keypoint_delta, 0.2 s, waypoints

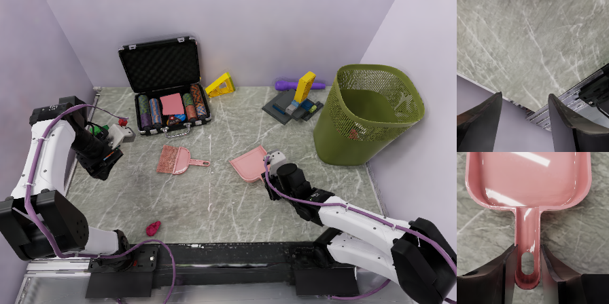R 161 804 359, -34 64 69, 87 -6 48, 26. L -368 688 348, 12 99 11, 68 0 -74, 52. Camera 858, 2 86 52, 100 -2 0

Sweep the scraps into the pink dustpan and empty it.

R500512496522495516476499490 L500500500503500497497500503
